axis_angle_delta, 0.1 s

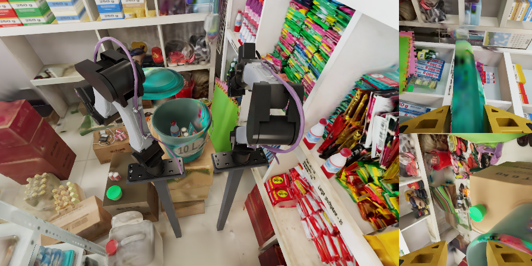R 267 -178 153, 66 6 -75, -75 3 -66, 29. L 329 262 175, 90 -43 -7, 9 3 100, 23. Camera -373 54 638, 64 -10 -76, -15 -99 0

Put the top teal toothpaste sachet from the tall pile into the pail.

right position: -0.3 -0.6 -0.8; rotation: 0.13 0.54 -0.83 1.9; gripper: 3.0
left position: -3.1 -4.6 -0.8; rotation: -0.09 0.11 -0.99 11.7; gripper: 0.0
